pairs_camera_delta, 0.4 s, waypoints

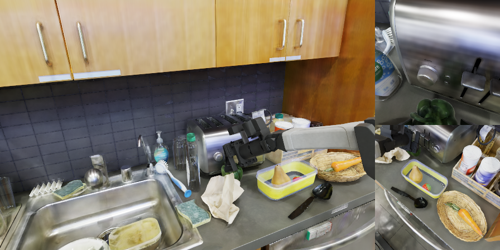R 183 169 859, -46 34 82, 82 -19 54, 74. Camera 532, -6 -94 -33

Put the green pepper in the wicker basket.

position x=-1 y=+14 z=+5 rotation rx=-1.5 ry=+0.2 rz=-0.8
